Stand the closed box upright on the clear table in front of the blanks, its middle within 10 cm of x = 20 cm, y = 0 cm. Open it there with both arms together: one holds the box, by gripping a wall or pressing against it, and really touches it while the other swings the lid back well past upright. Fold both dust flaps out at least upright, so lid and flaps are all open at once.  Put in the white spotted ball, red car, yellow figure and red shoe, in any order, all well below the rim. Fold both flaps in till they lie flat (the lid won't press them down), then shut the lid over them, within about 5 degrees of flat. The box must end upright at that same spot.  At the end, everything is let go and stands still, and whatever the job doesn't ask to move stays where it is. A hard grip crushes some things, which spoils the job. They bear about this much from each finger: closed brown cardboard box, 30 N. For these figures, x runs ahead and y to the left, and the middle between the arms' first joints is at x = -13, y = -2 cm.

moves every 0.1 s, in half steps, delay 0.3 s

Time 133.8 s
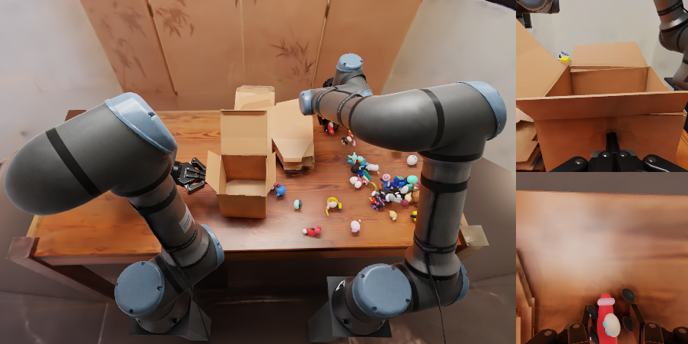C558 R571747449500600500600500506042 L469720374596527497498496400000

R501480498
R501468498
R500460500
R499454502
R499450502
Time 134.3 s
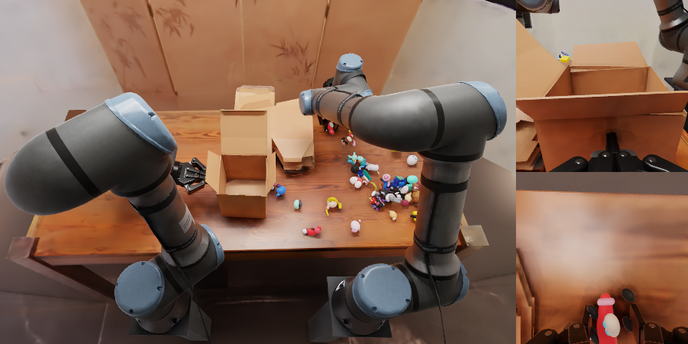C558 R571747448500600500600500506042 L469720374596527497498496400000

R499448502
R499450502
R499450502
R499448502
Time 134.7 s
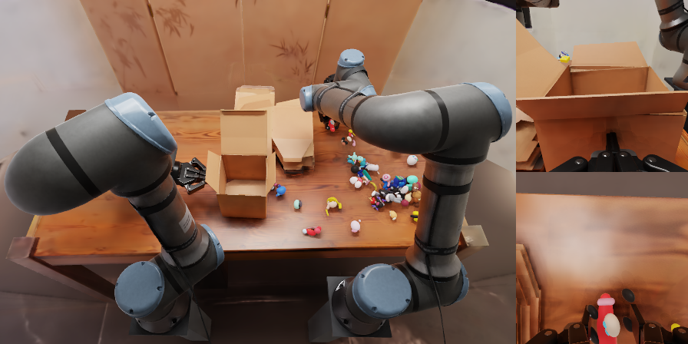C558 R571742448500600500600500506042 L469720374596527497498496400000

R499448502
R499450502
R499450502
R499448502
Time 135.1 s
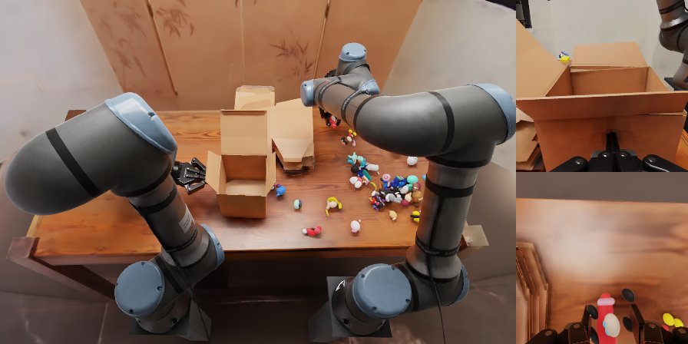C558 R571737448500600500600500506042 L469720374596527497498496400000

R501448503
R501450503
R501450503
R499448502
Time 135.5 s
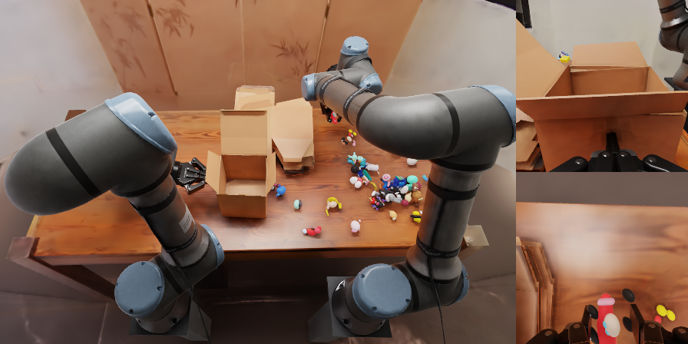C558 R571731448500600500600500506041 L469720374596527497498496400000

R499448502
R499450502
R499450502
R499448502
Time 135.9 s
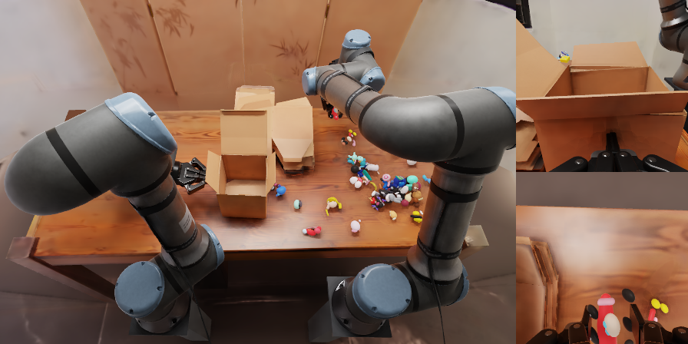C558 R571726448500600500600500506041 L469720374596527497498496400000

R499448502
R499450502
R499450502
R499448502
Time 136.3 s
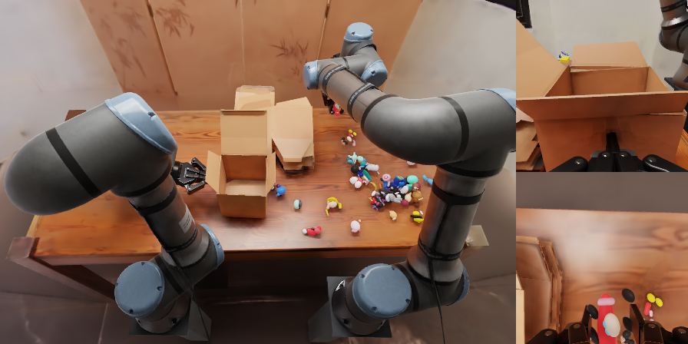C558 R571720448500600500600500506041 L469720374596527497498496400000

R501448503
R501450503
R500462500
R500472500
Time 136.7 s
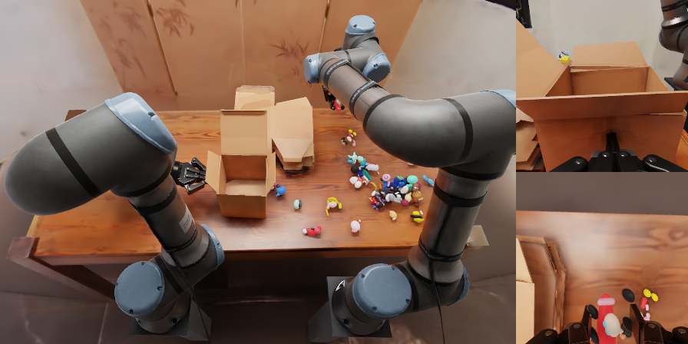C558 R571715448500600500600500506041 L469720374596527497498496400000

R500482500
R500488500
R501492503
R501494503
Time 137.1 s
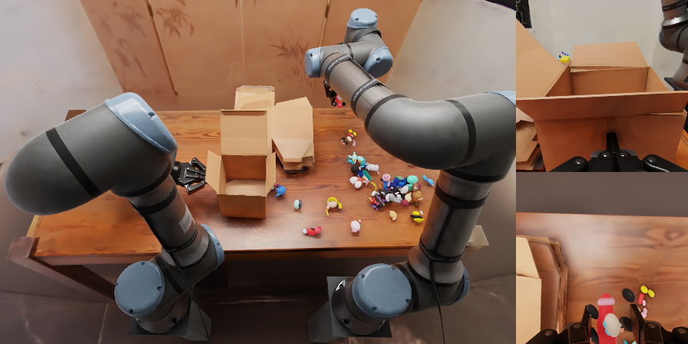C558 R571711448500600500600500506041 L469720374596527497498496400000

R501494503
R500496500
hold
hold
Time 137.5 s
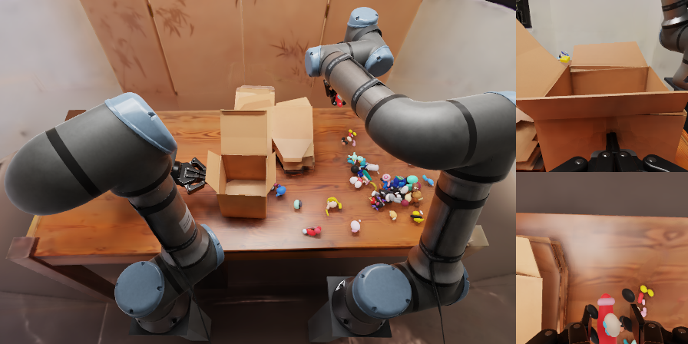C558 R571710448500600500600500506041 L469720374596527497498496400000

hold
hold
hold
hold
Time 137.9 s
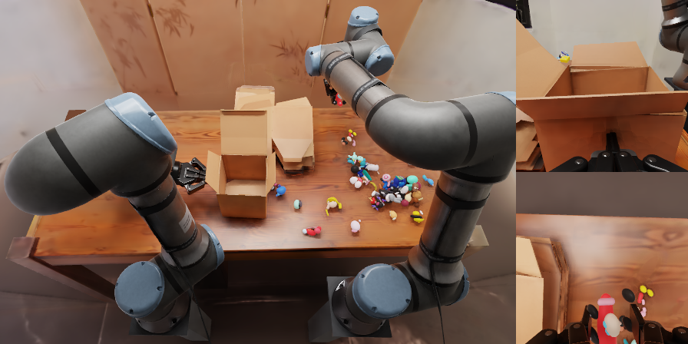C558 R571709448500600500600500506041 L469720374596527497498496400000

R485492495500496500490
R440466476504488500490
R377426446509478500490
R309384403515464501490
R334398411513468500490
R299376371517460502490
R350408397513468502490
R320386350518458505490
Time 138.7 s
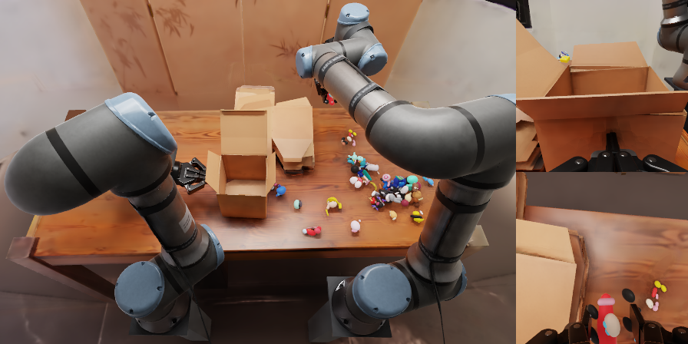C558 R559702443500600503599500514041 L469720374596527497498496400000

R302372303521450506490
R339396331517458506490
R336390293520450510490
R388424345514464507490
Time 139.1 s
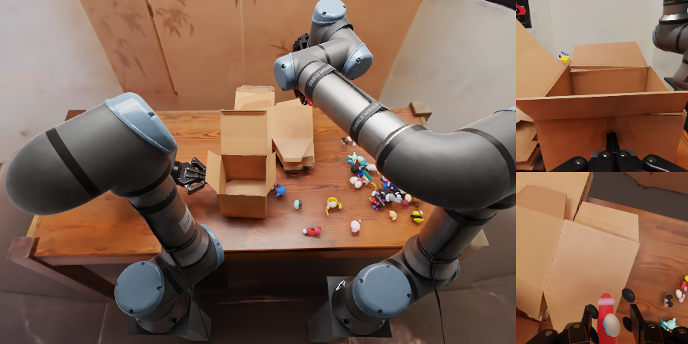C558 R537688429498600510596499529041 L469720374596527497498496400000

R389422313517456511490
R399424296517454511490
R409430286518450514490
R427442299515454514490
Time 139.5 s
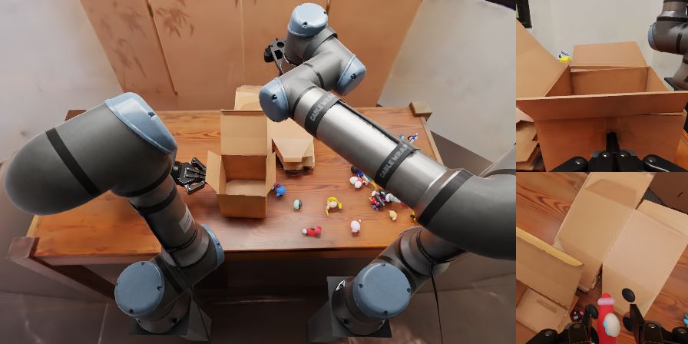C558 R517675406492598517588499547041 L469720374596527497498496400000

R450458342512464511490
R470476395507476508490
R486486439504486505490
R493494470501492503490
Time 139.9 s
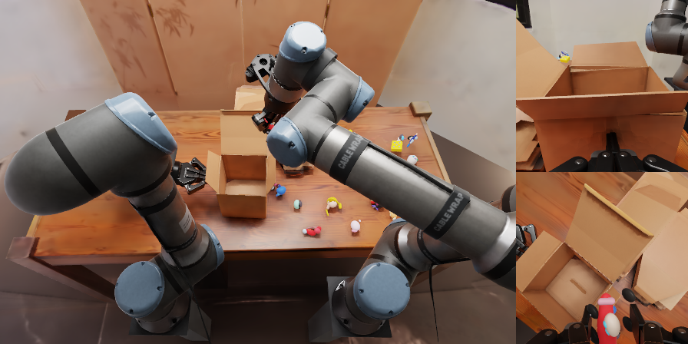C558 R506666382483596521577500563041 L469720374596527497498496400000

R497498485
R498500495
hold
hold
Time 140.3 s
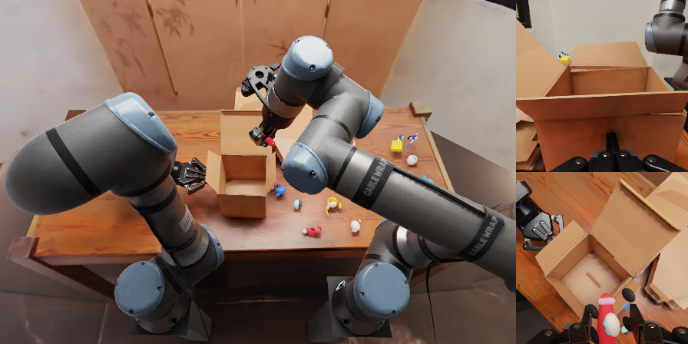C558 R504664372479595522572500569041 L469720374596527497498496400000

hold
hold
R494508504
R478528511
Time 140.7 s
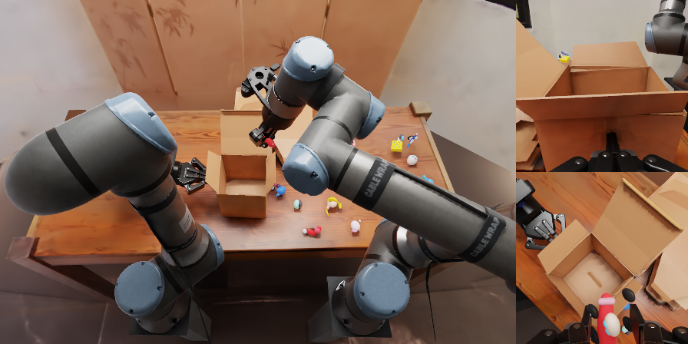C558 R503664372478595522572500570041 L469720374596527497498496400000

R457562523
R435602534
R416644542
R407682547
R406714544
R413736539
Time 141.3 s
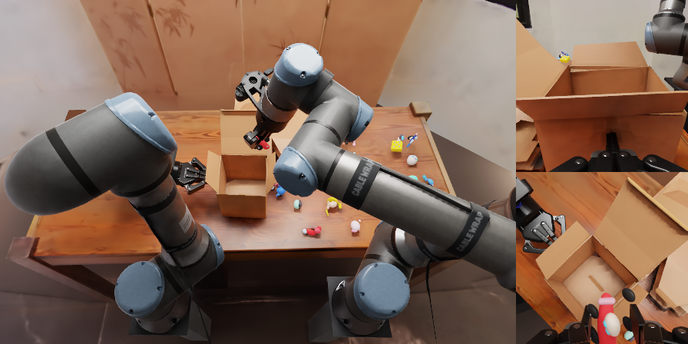C558 R499671374479595521571500570041 L469720374596527497498496400000

R427748528
R447750516
R466740505
R485720495
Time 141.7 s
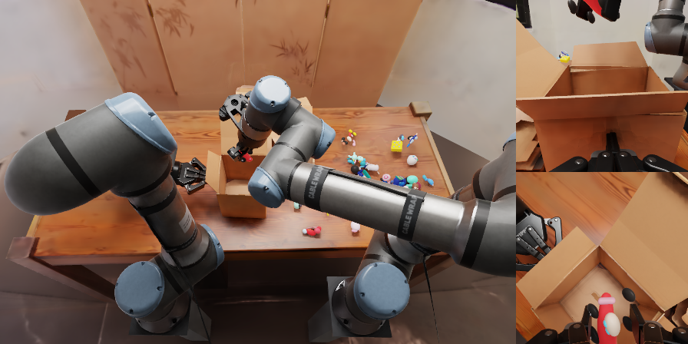C558 R487695379479595521571500570041 L469720374596527497498496400000

R499692488
R507656486
R511614488
R509572491
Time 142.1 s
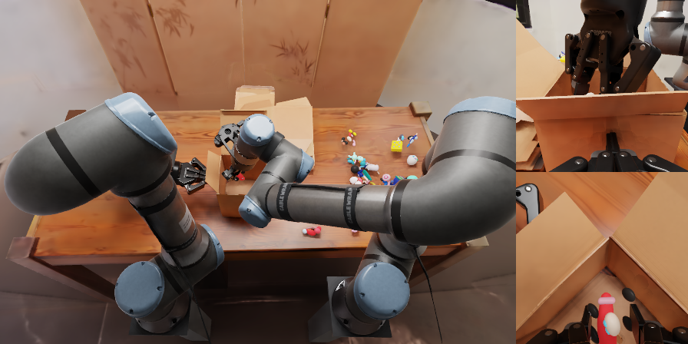C558 R482724381479595521571500570041 L469720374596527497498496400000

R505540496
R503520499
R500510500
R500504500
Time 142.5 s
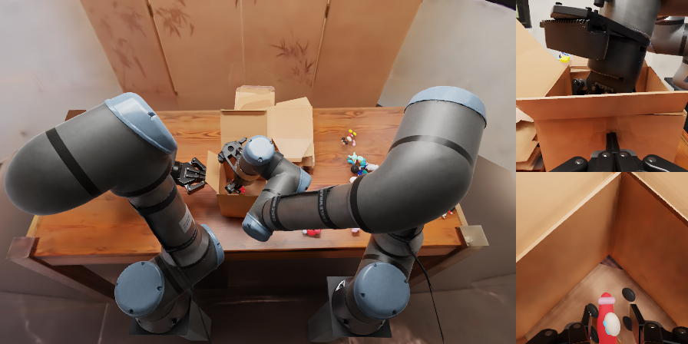C558 R483739379479595521571500570041 L469720374596527497498496400000

hold
R500498500502500501514
R500496500502500501512
R500496500500500500512
